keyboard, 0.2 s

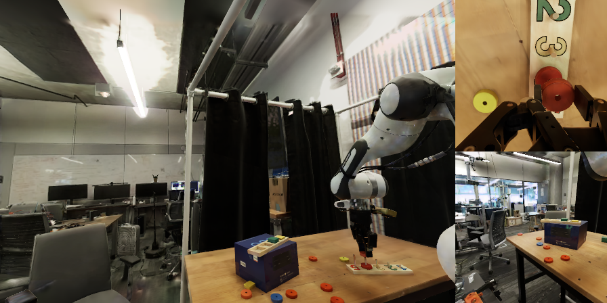R 540 317 792, 0 100 0, -10 0 -99, 36. Camera 389, 1 -15 99, 100 5 0

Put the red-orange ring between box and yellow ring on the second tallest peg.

> f2 w2 x36
